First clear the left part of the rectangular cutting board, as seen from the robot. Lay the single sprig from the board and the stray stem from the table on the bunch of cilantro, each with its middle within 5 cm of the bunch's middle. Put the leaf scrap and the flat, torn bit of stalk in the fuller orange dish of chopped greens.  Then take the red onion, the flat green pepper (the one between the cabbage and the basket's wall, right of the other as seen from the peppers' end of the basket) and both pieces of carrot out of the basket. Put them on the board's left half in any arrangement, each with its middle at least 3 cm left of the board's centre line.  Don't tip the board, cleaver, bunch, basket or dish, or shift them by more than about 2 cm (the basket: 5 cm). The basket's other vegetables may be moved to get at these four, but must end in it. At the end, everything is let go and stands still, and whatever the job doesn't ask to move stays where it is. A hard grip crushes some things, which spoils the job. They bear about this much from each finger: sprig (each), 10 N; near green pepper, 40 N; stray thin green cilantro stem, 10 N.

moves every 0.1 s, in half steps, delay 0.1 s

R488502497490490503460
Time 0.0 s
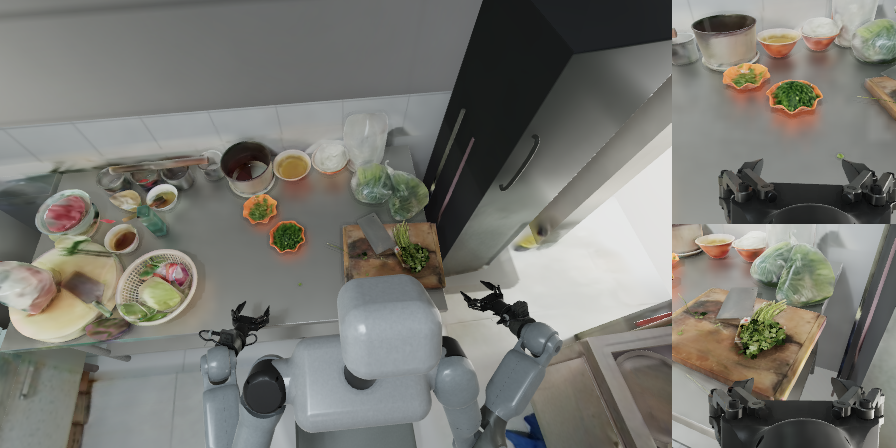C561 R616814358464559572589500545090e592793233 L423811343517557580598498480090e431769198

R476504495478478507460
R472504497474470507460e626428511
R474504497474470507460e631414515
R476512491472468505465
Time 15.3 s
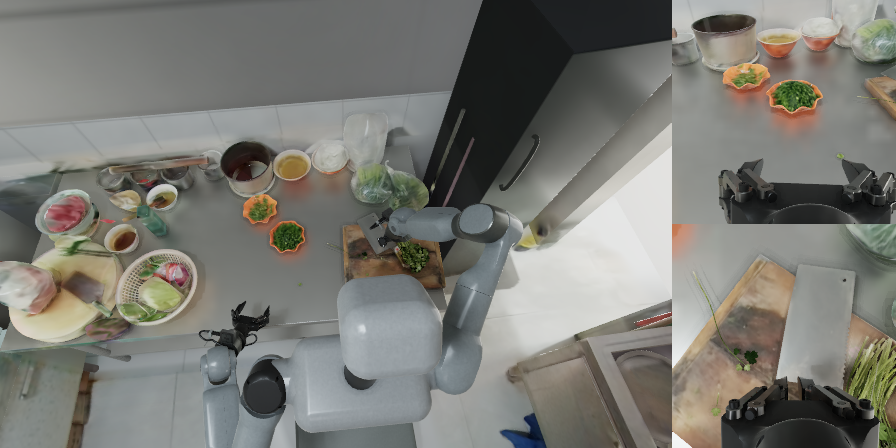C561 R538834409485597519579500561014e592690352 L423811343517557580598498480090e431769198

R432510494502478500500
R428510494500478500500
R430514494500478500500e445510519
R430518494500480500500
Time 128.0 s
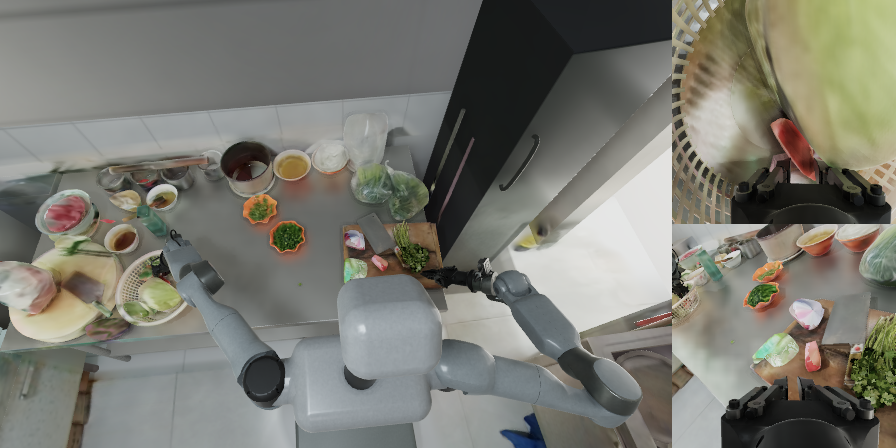C561 R571807368426557536562539568014e647723260 L304850382442581492432446450027e397738333

L500500500500500500484
L500500500500500500492
L500500500500500500492
L500500500500500500492
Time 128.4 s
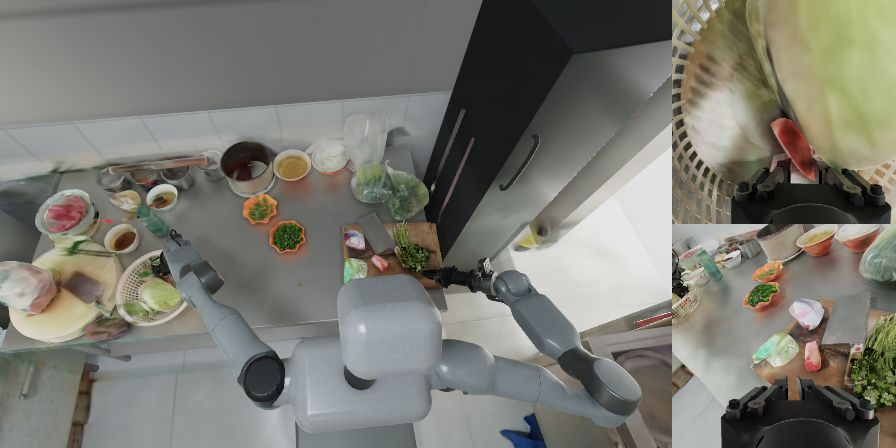C561 R571807368426557536562539568014e647723260 L304850382442581492432446450026e397737333

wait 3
L510486503
L520472505
L530454508
L534444506
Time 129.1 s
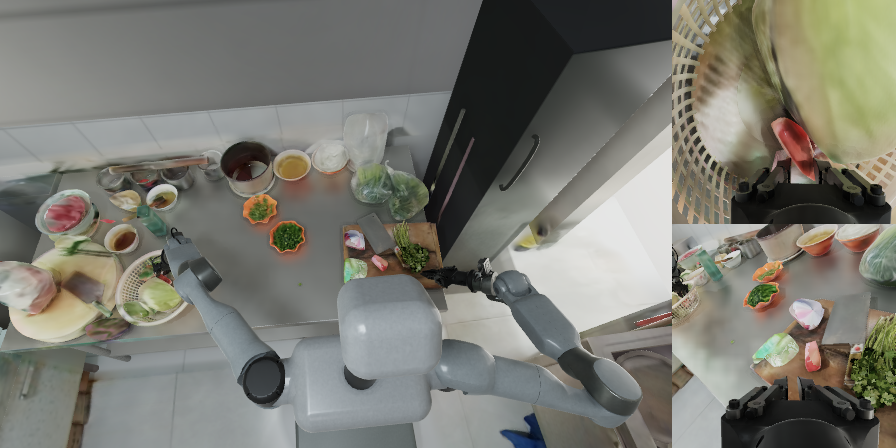C561 R571807368426557536562539568014e647723260 L307846383442581492432446450026e397731334

L524424505
L510410501
L506394496
L516390495
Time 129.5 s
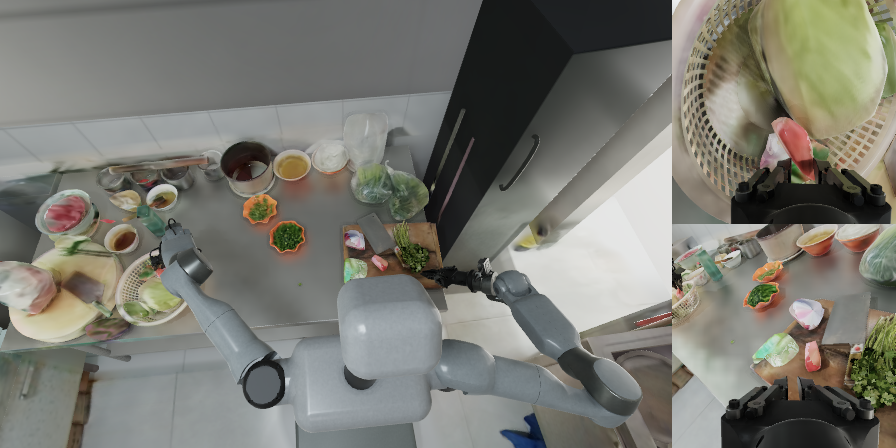C561 R571807368426557536562539568014e647723260 L311830384442581492432446450026e396714333

L540420496498504498490e515410487
L560452495496508494490e522426493
L566474494494510494490
L566482494492512494490
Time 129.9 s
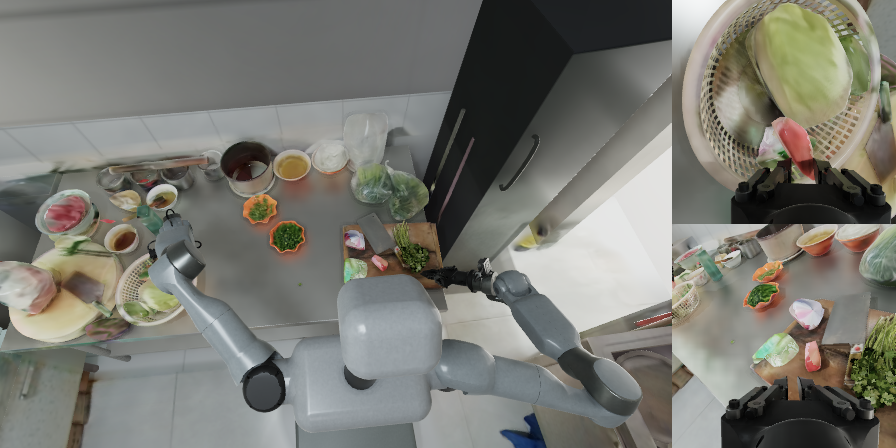C561 R571807368426557536562539568014e647723260 L319816384443582493429447453026e398698330

L570492496492516492490
L570496496492516492490
L568498494492516492490e526462501
L574502496493518490490e532464506
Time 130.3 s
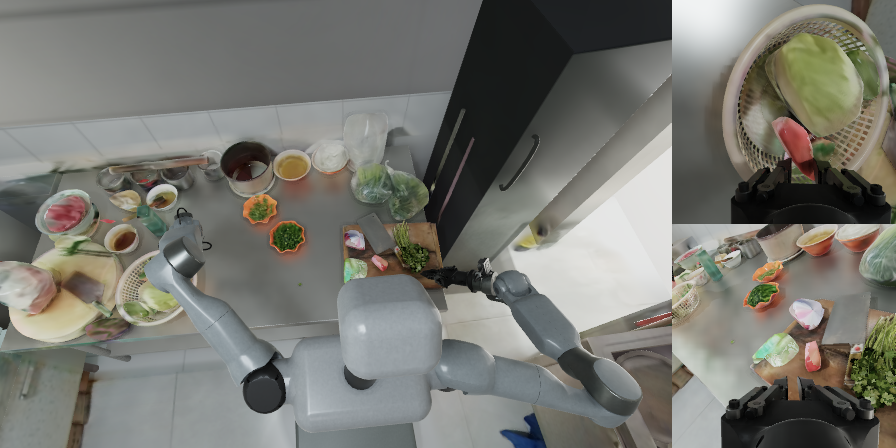C561 R571807368426557536562539568014e647723260 L333814383447585495422449464026e401689328

L566500496492516492490
L566502494492516492490
L572502494492520492490
L572502496492518492490
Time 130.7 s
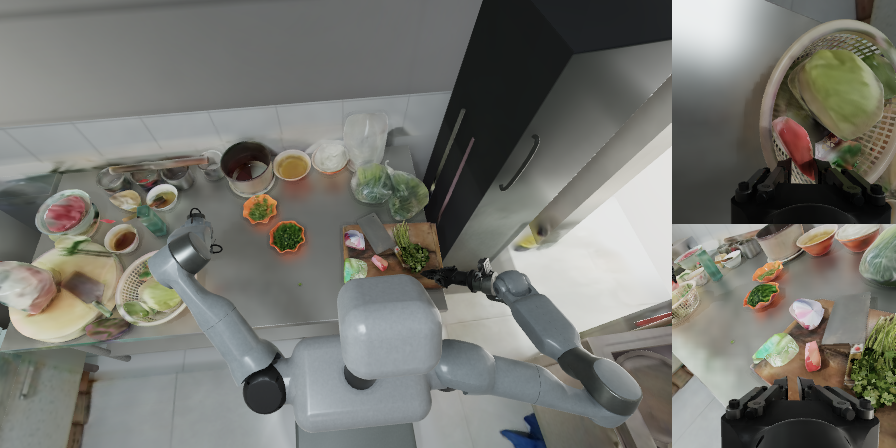C561 R571807368426557536562539568014e647723260 L346814382452588496415452476026e406683329

L572504498495518490490e536472508
L574504498495522490490e540472510
L566500496492520494490
L566502494492520492490
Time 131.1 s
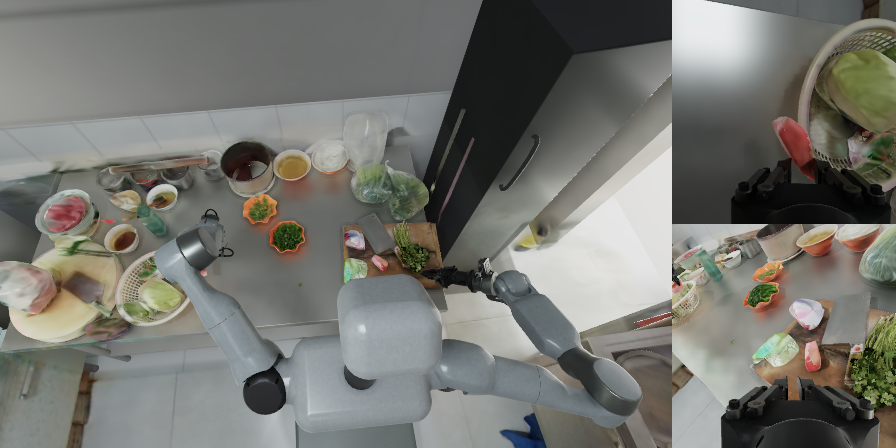C561 R571807368426557536562539568014e647723260 L361815382457590499410457491025e412678329

L572502498495522490490
L570502496494520492490e532478504
L572502498494520492490e538478508
L572502496494524492490
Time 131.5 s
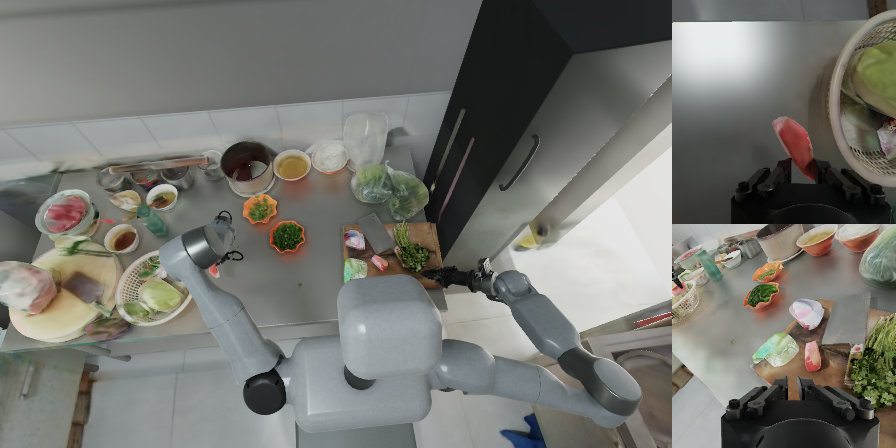C561 R571807368426557536562539568014e647723260 L375816382463593500407463506025e416674329

L566502496496522492490
L572502496497522490490
L574502498497524490490
L572502500496522492490e522486499
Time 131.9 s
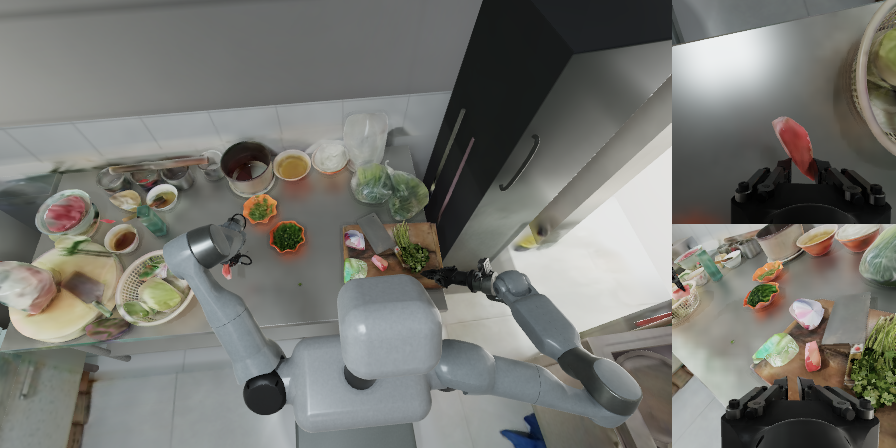C561 R571807368426557536562539568014e647723260 L389816381469595503407469522025e420671328

L572502498496522492490e520486499
L574502498498526492490
L570502498499524490490
L572502496499524490490
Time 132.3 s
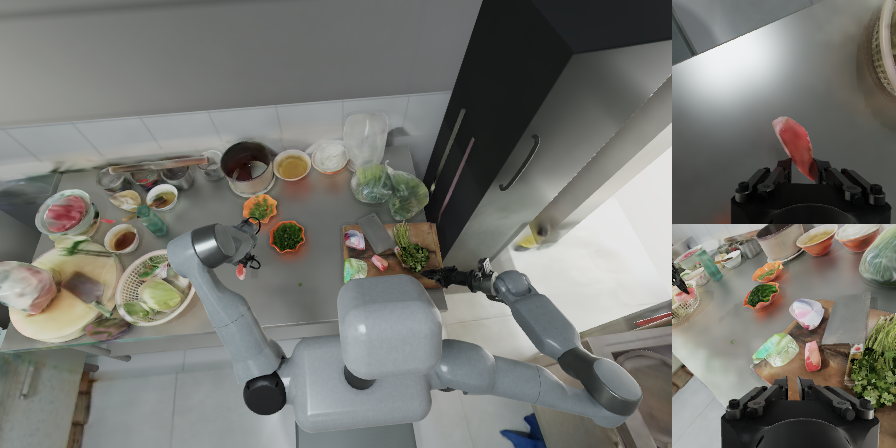C561 R571807368426557536562539568014e647723260 L403817381476597506411475538025e423668328

L572502498498524492490
L572502496498524492490
L572502498498526492490e492498494
L572502498500526492490e486500493
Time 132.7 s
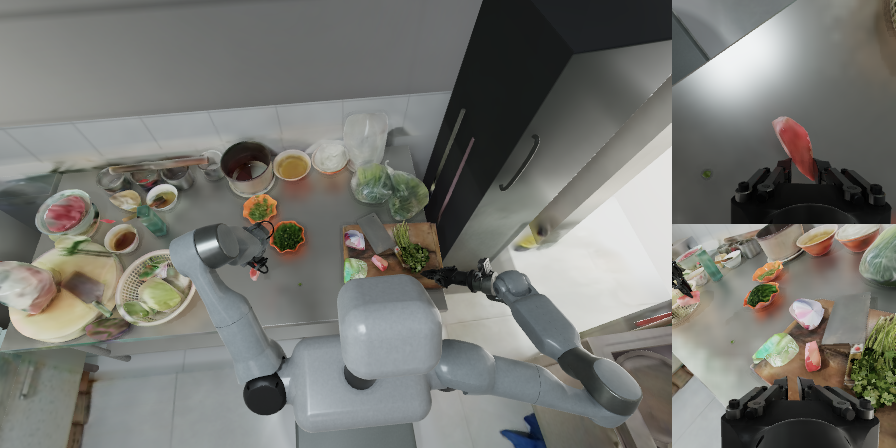C561 R571807368426557536562539568014e647723260 L415817380482598508416480551025e425667328

L572502498501524490490
L572502496500524492490
L574500498500524492490
L572502498500524492490e488506499
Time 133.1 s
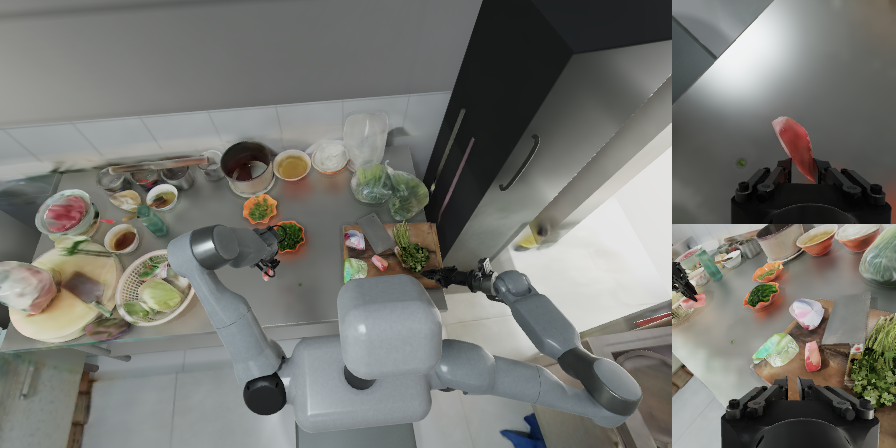C561 R571807368426557536562539568014e647723260 L431818380490599511427485567025e424667327

L570502498502526494490e480512501
L574504494502526492490
L575504492502524492490
L570506494502524494490
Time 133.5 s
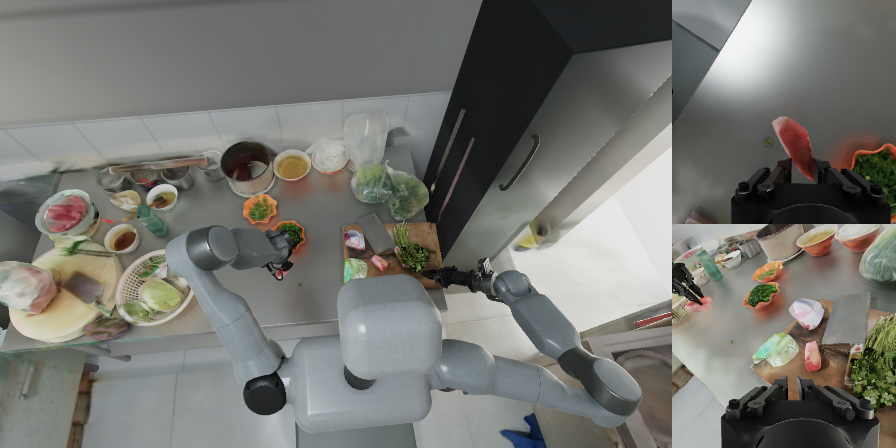C561 R571807368426557536562539568014e647723260 L446818380497599514440487579025e422668328

L574506496502526494490e493516510
L570504496502524492490e483520509
L570504496504524492490
L574504494504526494490
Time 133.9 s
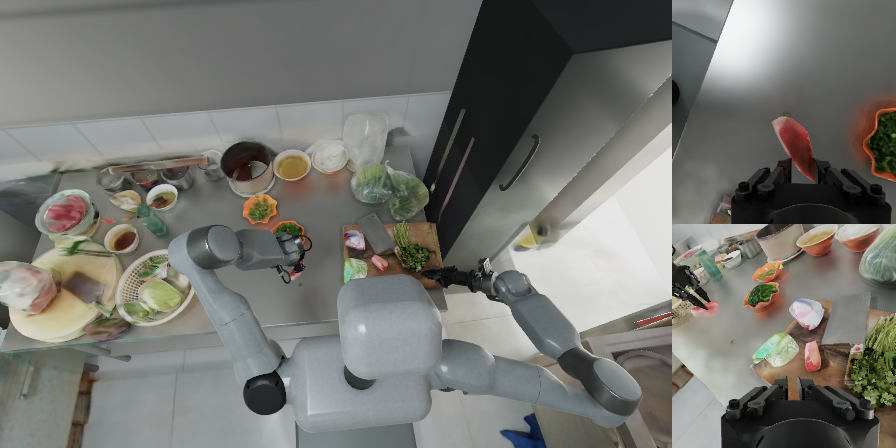C561 R571807368426557536562539568014e647723260 L459819379503599517454487588025e422671330

L572504494504524494490
L572502496504524494490e493522516
L572504496504524494490e487528517
L572504496504522492490
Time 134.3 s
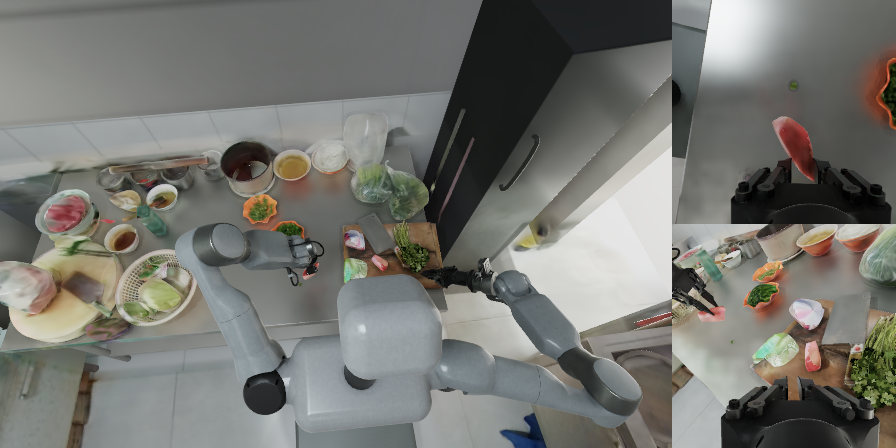C561 R571807368426557536562539568014e647723260 L472819379509598519468485593025e424673333

L570504496506522494490
L574502496508524496490
L572504494506522496490e501530520
L572504494506522494490e491538522
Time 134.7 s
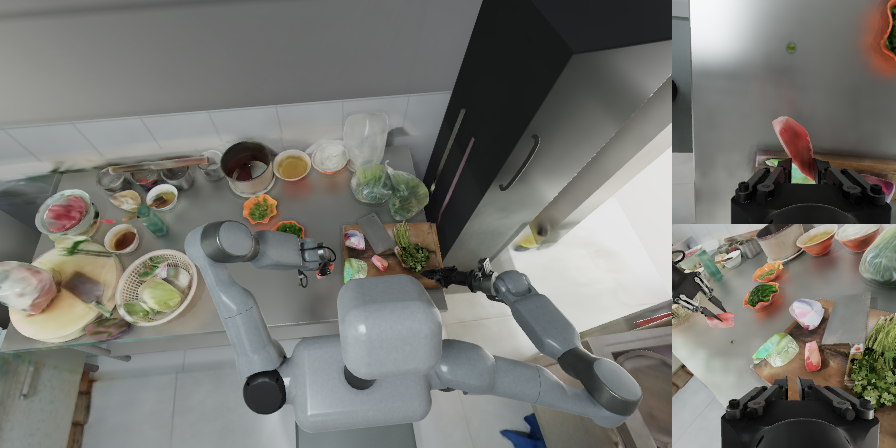C561 R571807368426557536562539568014e647723260 L486820379516596521482482597025e427676336

L574504498506522492490
L572502500508520494490
L570502500508520496490
L572502498508522496490e507538524
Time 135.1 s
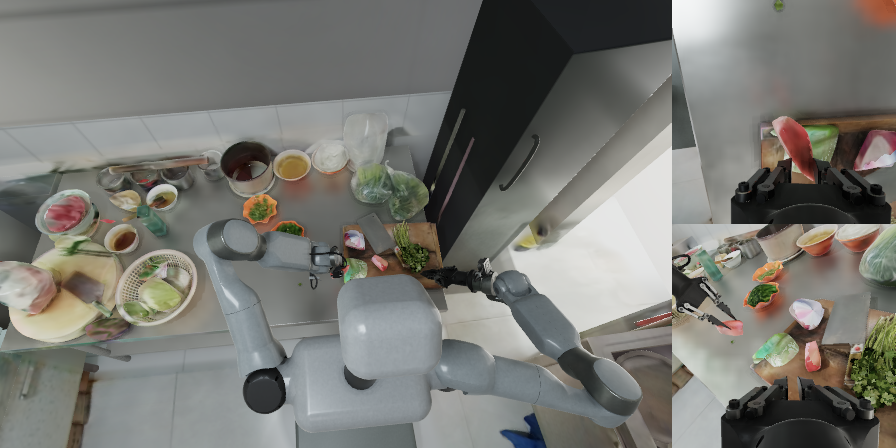C561 R571807368426557536562539568014e647723260 L500820378522595523497477597025e429681341

L570502500508520496490e497546524
L572506498506518494490
L574508500508520494490
L570510502510518497490e519542523
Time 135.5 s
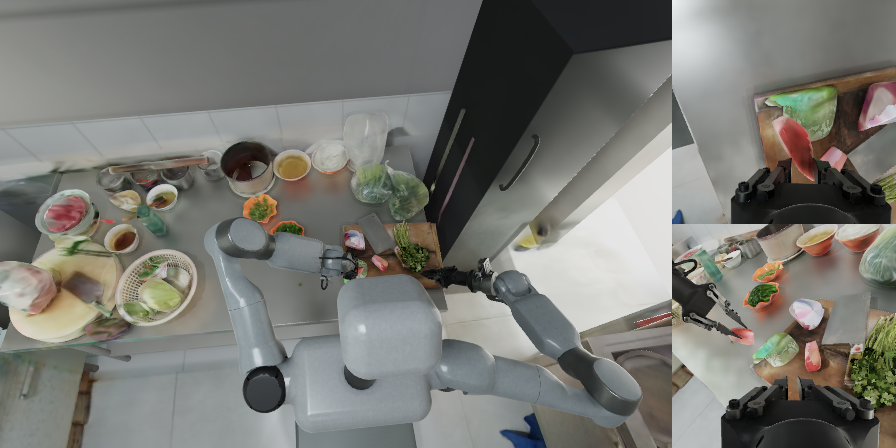C561 R571807368426557536562539568014e647723260 L516821377529593524512471595025e432689346

L568516500510516497490e515554527
L572522498508516496490
L566524500508516496490
L556536503508516496490e521560523
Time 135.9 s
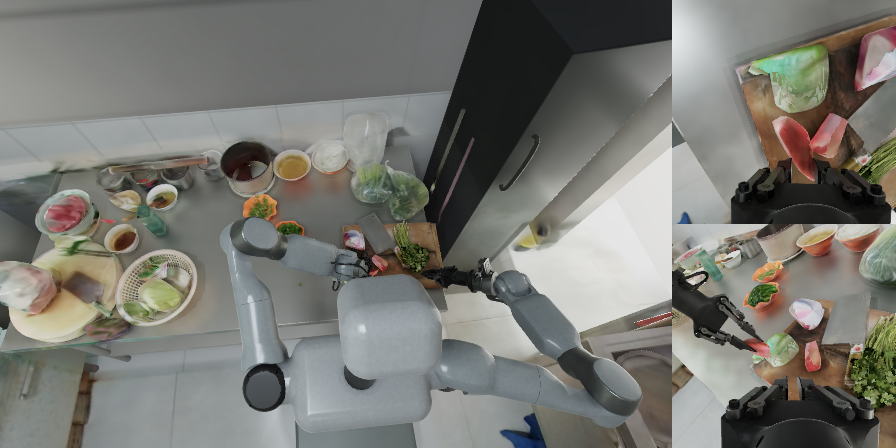C561 R571807368426557536562539568014e647723260 L530825376534590527523465591025e438697351

L548548503508516496490e511576523
L542550498506514498490
L526528499504508498490
L512526503e490548507
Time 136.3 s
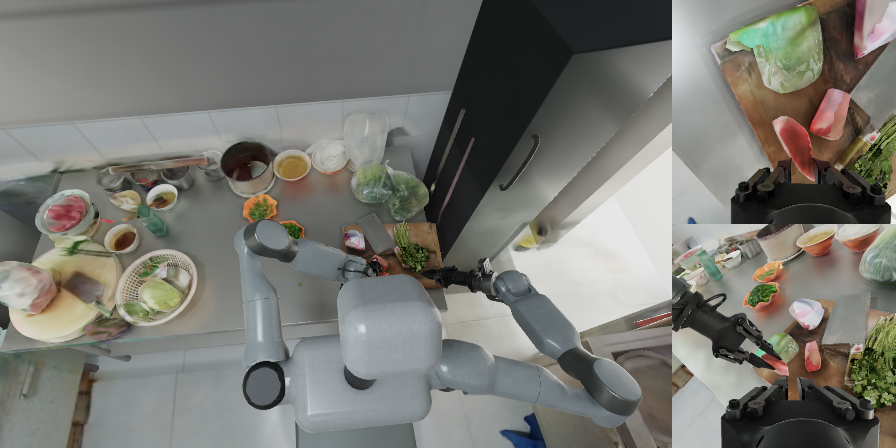C561 R571807368426557536562539568014e647723260 L539833376538588527532459585025e443708354

L504532504502502500490e482558505
L506534500
L508524502
L506520504
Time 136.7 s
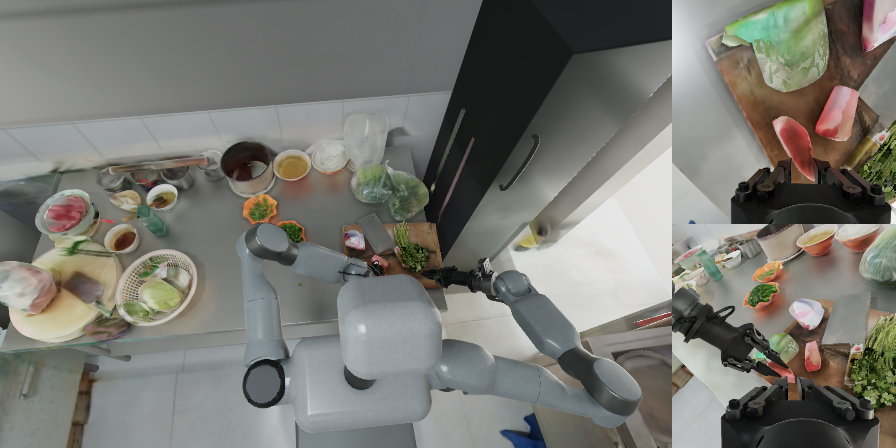C561 R571807368426557536562539568014e647723260 L541839376539588528534459585025e441716355

L502518502502502500490e486538499
L502516502e480542499
L502514500
L504510502
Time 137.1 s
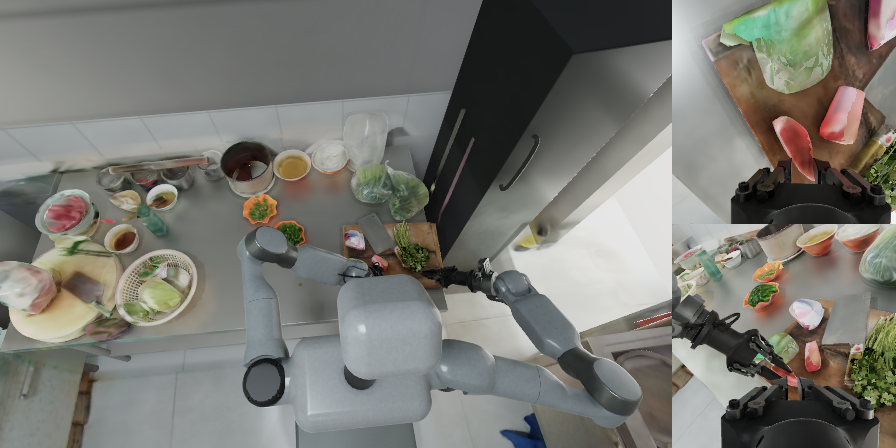C561 R571807368426557536562539568014e647723260 L541842376539588528535458584025e440722355

L502512504
L502510502e492522498
L502506502e490518497
hold
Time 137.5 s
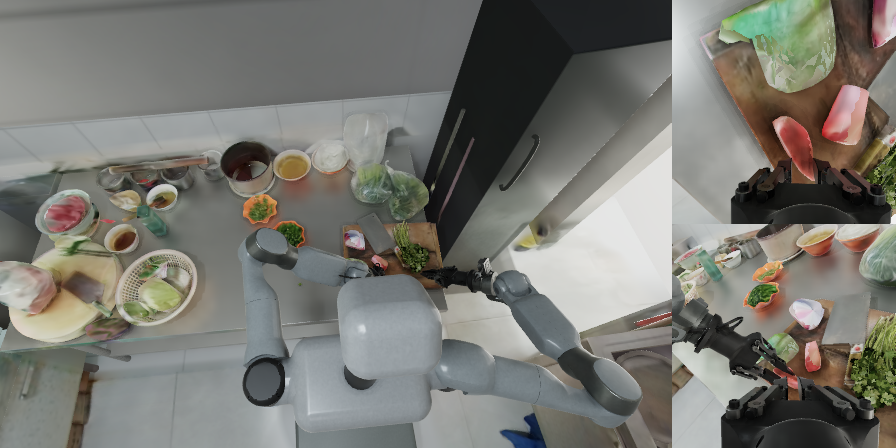C561 R571807368426557536562539568014e647723260 L542844376539588528535458584025e440725355

hold
hold
hold
L498502502502500500515
L498502500502500500515
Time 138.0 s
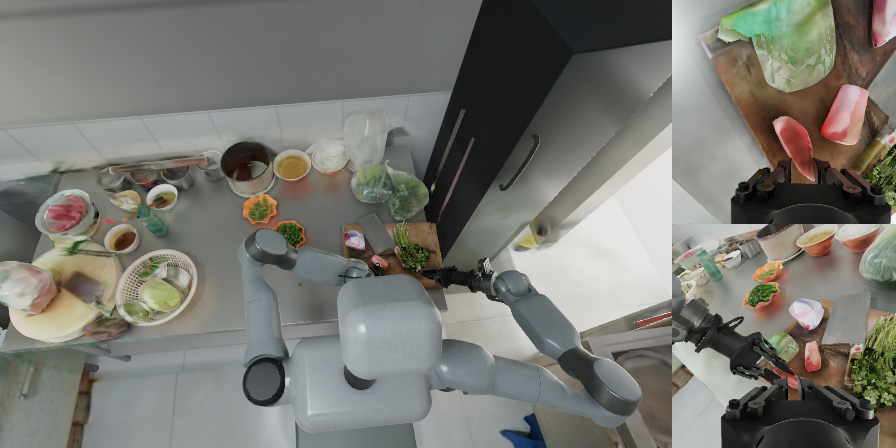C561 R571807368426557536562539568014e647723260 L542844376539587528534457584026e439726355

L498502500500500500512
hold
hold
hold
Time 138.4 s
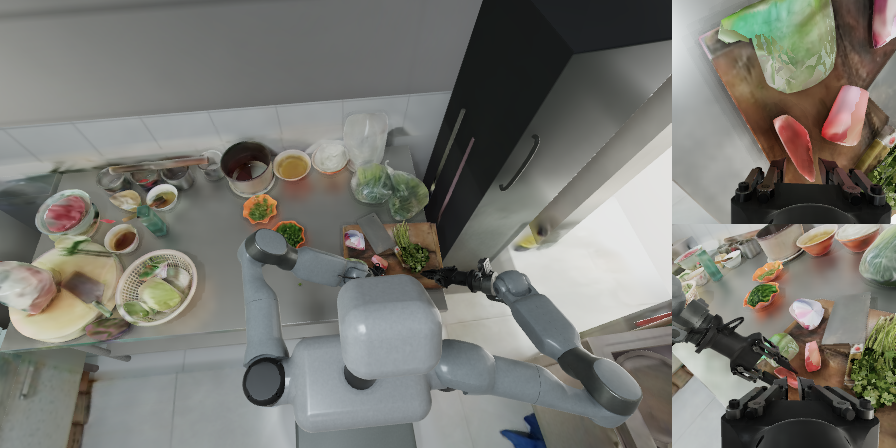C561 R571807368426557536562539568014e647723260 L542844376539587528534457584039e439725355

hold
L492478494
L483458487
L477432483
L475420481
L473412487
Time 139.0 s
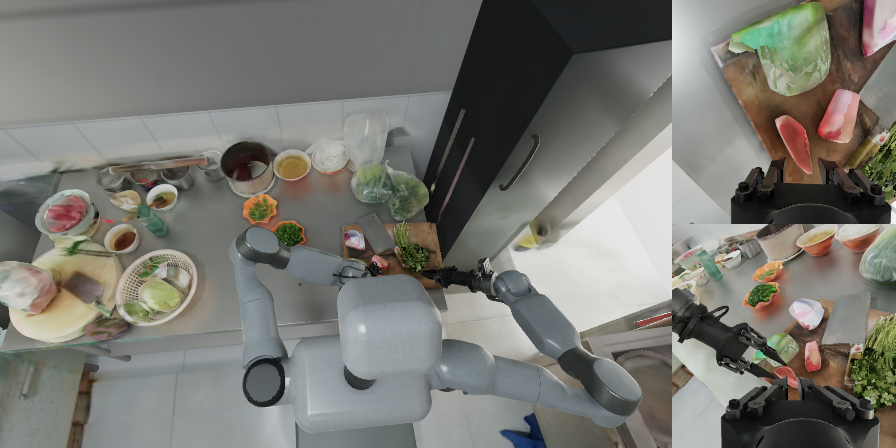C561 R571807368426557536562539568014e647723260 L538835374539588529534457584039e434719354

L472410491
L458418492
L446428491e452418463
L444452491e462428464
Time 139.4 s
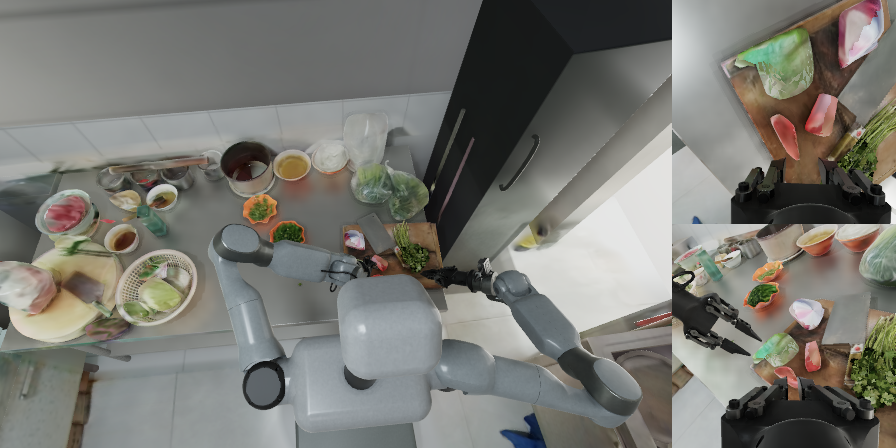C561 R571807368426557536562539568014e647723260 L530819373539587529534457584039e424706349

L454470494
L462484492
L478490493
L482492495e495474488
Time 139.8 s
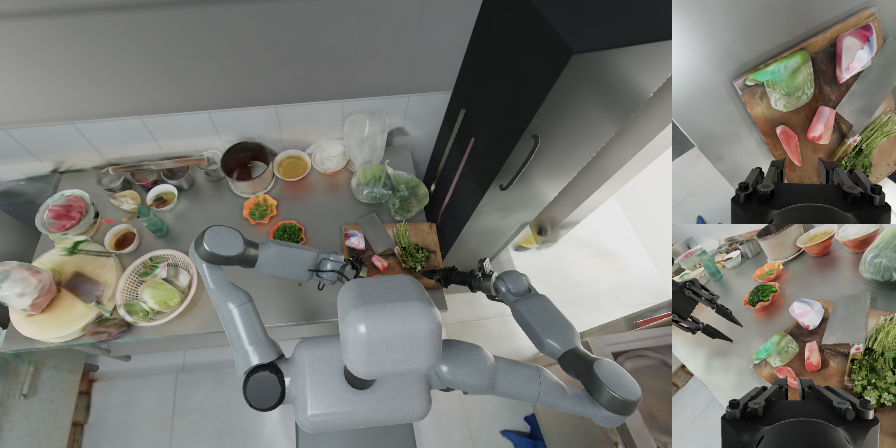C561 R571807368426557536562539568014e647723260 L521813372539587529534457584039e418697343

L482492495e499470488
L480492499
L486494497
L488494497
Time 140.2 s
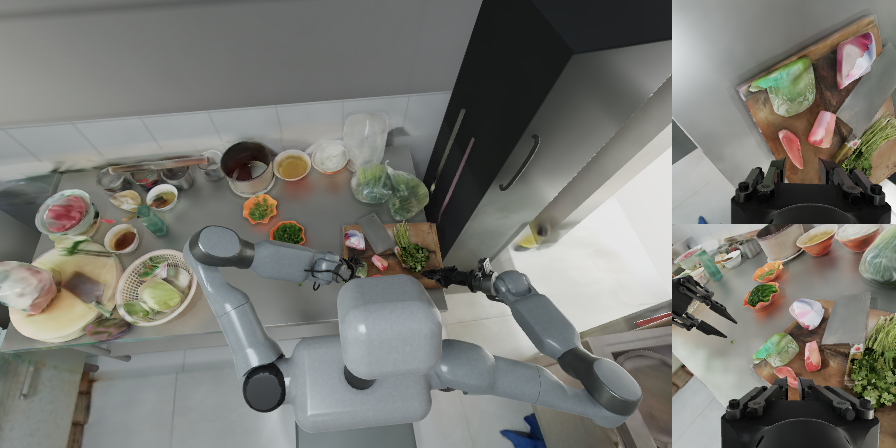C561 R571807368426557536562539568014e647723260 L518812372539587529534457584039e416693341

L488494495
L488494497
L488496497e500482492
L492496498e504482494
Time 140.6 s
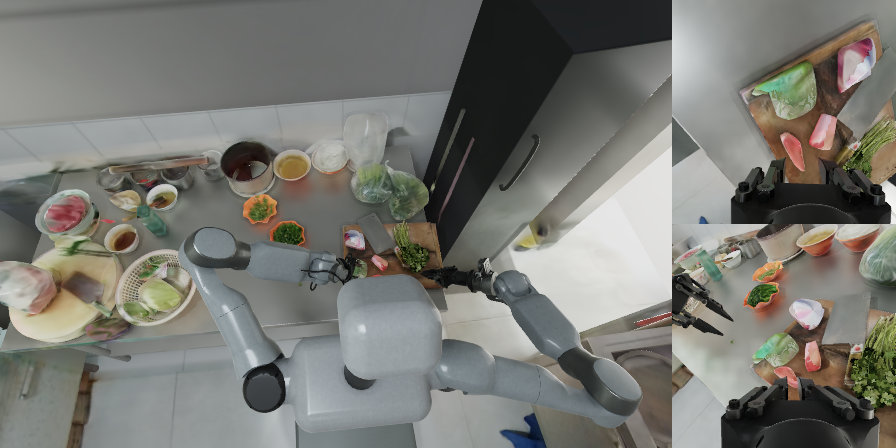C561 R571807368426557536562539568014e647723260 L516811371539587529534457584039e414692339

L496498498
hold
hold
hold
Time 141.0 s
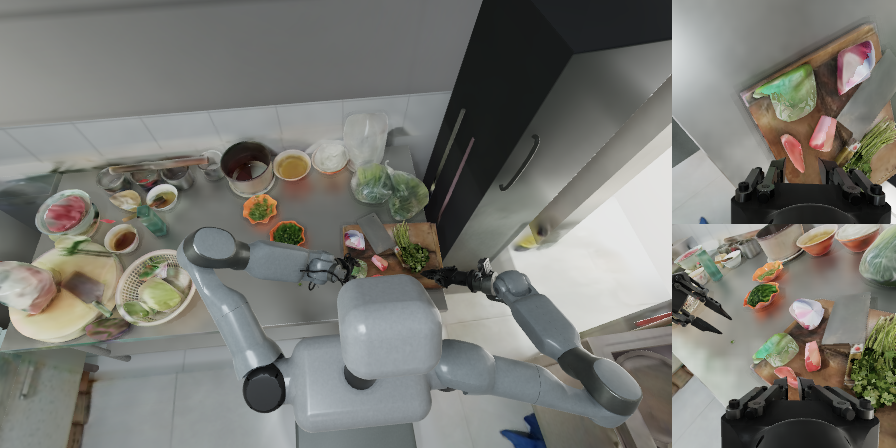C561 R571807368426557536562539568014e647723260 L515810371539587529534457584039e415690339

hold
hold
hold
hold
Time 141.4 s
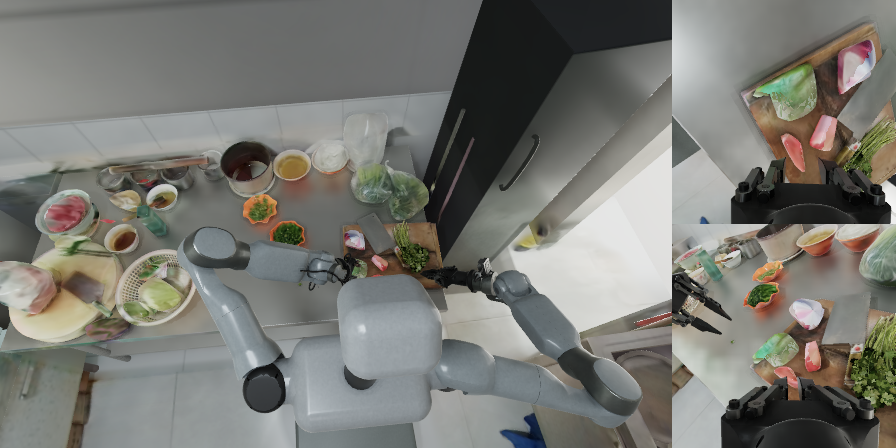C561 R571807368426557536562539568014e647723260 L515810371539587529534457584039e415690339

hold
hold
hold
hold
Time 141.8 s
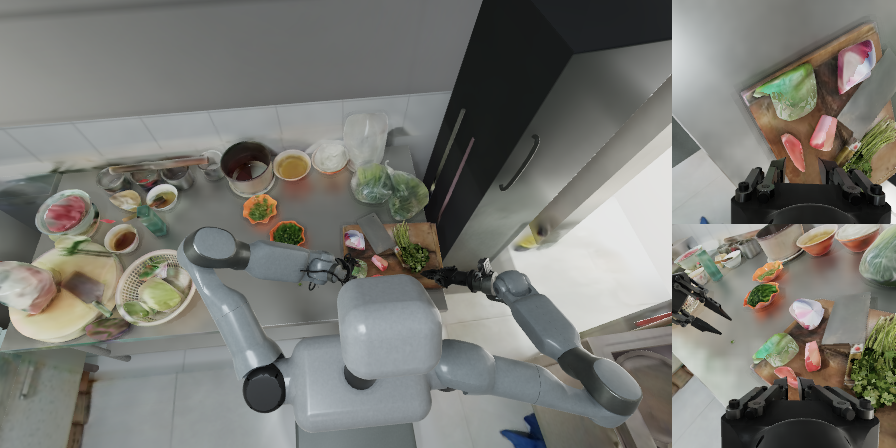C561 R571807368426557536562539568014e647723260 L515810371539587529534457584039e415690339

hold
hold
hold
hold
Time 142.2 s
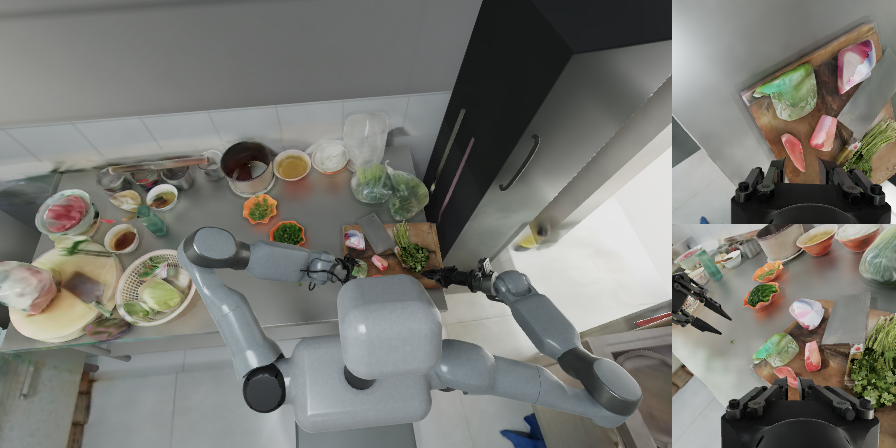C561 R571807368426557536562539568014e647723260 L515810371539587529534457584039e415690339

done
